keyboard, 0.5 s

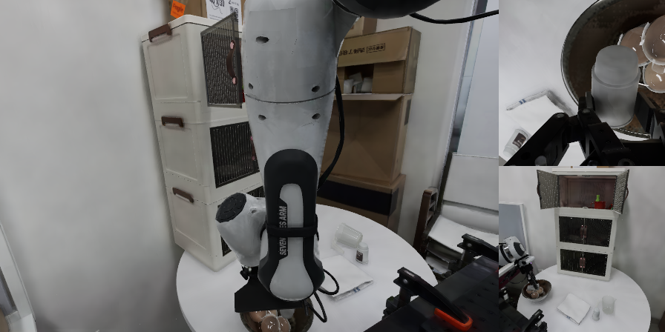R 68 501 495, 35 89 28, -93 30 22, 43. Camera 612, -2 29 96, 100 5 0

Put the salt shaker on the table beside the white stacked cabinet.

> r5 x40
